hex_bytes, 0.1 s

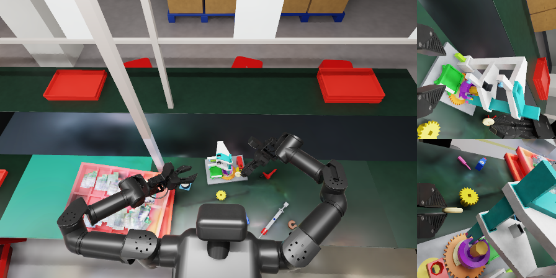R 166 1179 515, -61 73 -32, 8 45 89, 8. L -111 1147 513, 67 53 52, 62 0 -79, 45. Camera 1319, -2 85 53, 100 2 0

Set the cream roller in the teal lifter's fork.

7FA87183A78D7E3742FFF7EF80D7FE7FA7F380391E
